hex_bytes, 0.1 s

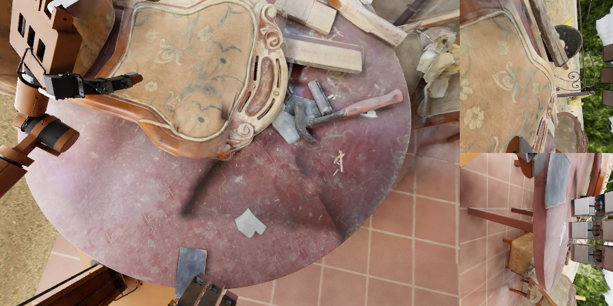R -85 559 -250, 22 85 47, -87 39 -30, 68, tips -133 -45 138, -170 -124 132, -146 -152 130, -122 -178 117. L -213 375 308, 46 83 31, 9 -39 92, 121, tips -132 38 143, -216 178 107, -191 209 105, -161 233 94. Camera 565, 1 98 21, 100 -1 0

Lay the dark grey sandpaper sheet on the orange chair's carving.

7FB7EF802800800800683800800800800800800800800800800800800800800800800800800000800800800800800800800800800800800800
